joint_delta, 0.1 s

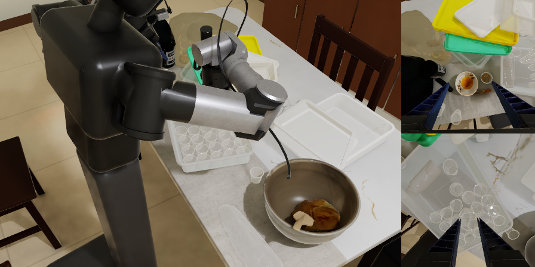R joints -71 -42 59 -115 -68 94 -38, 322 -59 119, 14 9 -99, 54 -84 -1, 40. L joints -3 37 26 -138 54 101 87, 344 315 176, 54 -17 -82, -27 -96 1, 103. Camera -289 -807 978, 42 58 -70, 81 -59 -1

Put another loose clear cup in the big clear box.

R454531535542490477501497
